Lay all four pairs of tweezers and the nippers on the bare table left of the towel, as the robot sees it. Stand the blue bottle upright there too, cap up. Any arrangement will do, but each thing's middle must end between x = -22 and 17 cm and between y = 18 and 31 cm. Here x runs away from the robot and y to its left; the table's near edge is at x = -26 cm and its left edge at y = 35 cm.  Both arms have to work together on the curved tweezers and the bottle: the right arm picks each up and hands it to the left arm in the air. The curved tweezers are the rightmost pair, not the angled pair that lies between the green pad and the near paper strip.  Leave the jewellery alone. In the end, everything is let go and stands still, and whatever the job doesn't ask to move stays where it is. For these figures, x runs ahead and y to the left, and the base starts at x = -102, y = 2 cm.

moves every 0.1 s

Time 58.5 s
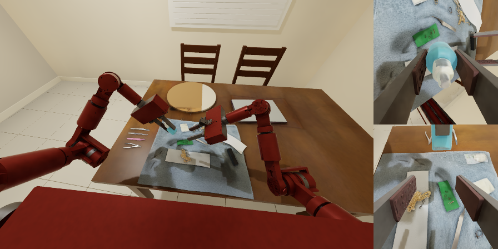C548 R504624345426567512518503598051e577613285 L479622353559580489577440478033e402600318 E506549

R521514509496509485500 L447511536508516518490
R516518510495509484500 L448512537509516518490
R515518510495510484500 L448512538509515518490
R514518509495510484500 L447512538509515518490
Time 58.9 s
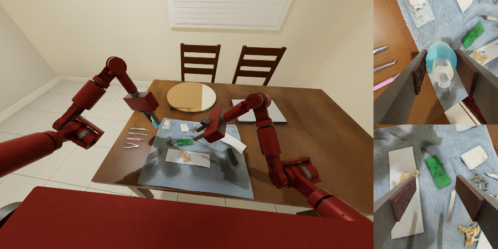C548 R512632349446583515533504594051e578608289 L457628368533594488581466452033e399583326 E506549

R514518509495509484500 L447512538509516518490
R514518509496509485500 L449513537509516518490
R513519509496509485500 L450513536509515517490e508483505
R511521508496508487500 L462521528507511513490e508498501
